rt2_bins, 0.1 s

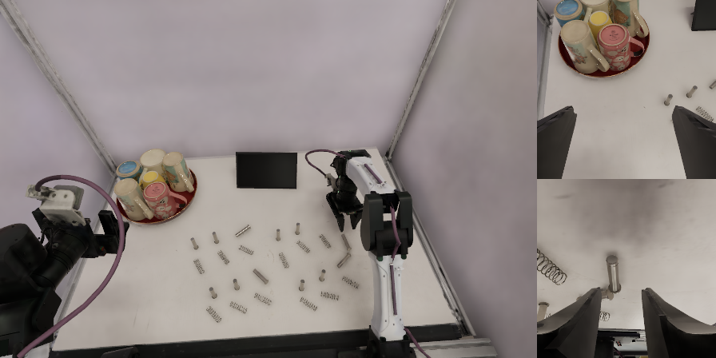R 383 -305 50, -13 -2 -99, 15 -99 0, 38. L 248 310 344, 96 -7 -29, -9 -100 -4, 87. Camera -105 -46 859, 66 -1 -75, -5 -100 -3

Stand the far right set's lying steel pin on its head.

0 125 129 123 128 130 128 144 128 128 128 128 128 128 0
